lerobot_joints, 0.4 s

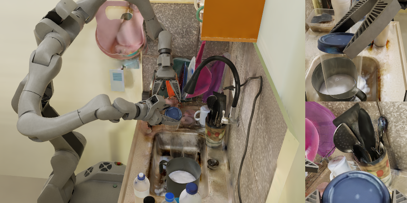R joints -64 -58 18 -125 82 -52 7, 524 -169 400, 61 62 -48, 51 -78 -35, 86. L joints -82 -13 -172 -112 -137 -53 -41, 487 -61 403, 9 -76 -64, -99 -12 0, 119. Camera 553 -1302 1246, -9 82 -56, 99 11 0
{"right_j1.pos": -64.0, "right_j2.pos": -57.7, "right_j3.pos": 17.7, "right_j4.pos": -124.5, "right_j5.pos": 82.0, "right_j6.pos": -52.2, "right_j7.pos": 6.8, "right_grip.pos": 72, "left_j1.pos": -82.1, "left_j2.pos": -13.4, "left_j3.pos": -171.8, "left_j4.pos": -111.5, "left_j5.pos": -136.8, "left_j6.pos": -53.1, "left_j7.pos": -41.1, "left_grip.pos": 99}

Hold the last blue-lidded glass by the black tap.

{"right_j1.pos": -66.2, "right_j2.pos": -56.5, "right_j3.pos": 19.5, "right_j4.pos": -129.5, "right_j5.pos": 84.3, "right_j6.pos": -52.3, "right_j7.pos": 7.7, "right_grip.pos": 38, "left_j1.pos": -76.7, "left_j2.pos": -16.4, "left_j3.pos": -174.3, "left_j4.pos": -107.4, "left_j5.pos": -138.8, "left_j6.pos": -51.9, "left_j7.pos": -37.7, "left_grip.pos": 98}
